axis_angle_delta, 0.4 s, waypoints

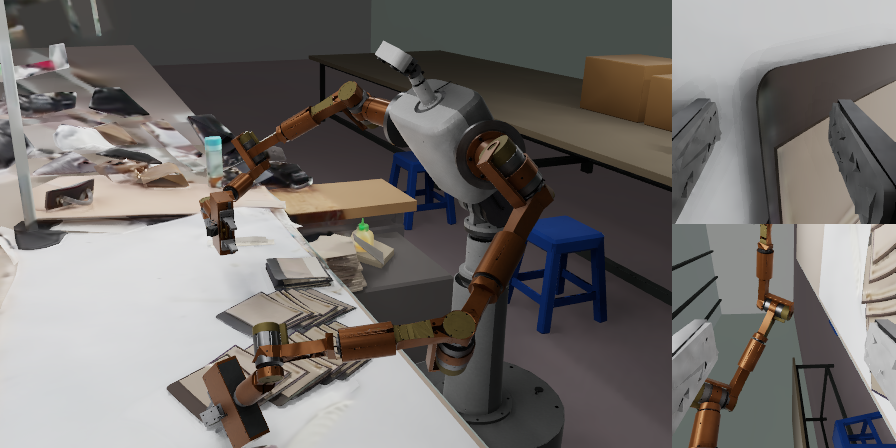R 732 -77 217, -6 100 -5, 0 -5 -100, 52. L 885 413 28, 24 -67 -71, 23 -67 71, 37. Base. Head -8 57. Camera 1062 1572 862, -33 -88 -34, -94 35 0

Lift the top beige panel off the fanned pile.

right position: 0.0 0.0 0.0; rotation: -0.58 -0.31 0.76 0.1; gripper: 5.3
left position: 0.8 -2.5 0.0; rotation: -0.14 -0.29 -0.95 0.2; gripper: 3.5
base: 0.0 0.0 0.0
